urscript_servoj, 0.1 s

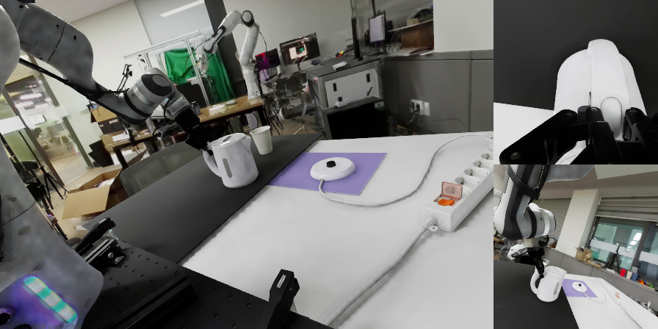R joints 68 59 -42 -93 16 130 106, 584 274 139, 8 -43 -90, 99 17 1, 19. Camera 15 -420 379, 67 65 -35, 59 -76 -28
servoj([1.1875, 1.0250, -0.7351, -1.6257, 0.2875, 2.2618, 1.8573])
rq_move(201)

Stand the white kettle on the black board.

servoj([1.1909, 1.0184, -0.7368, -1.6325, 0.2844, 2.2534, 1.8578])
rq_move(255)
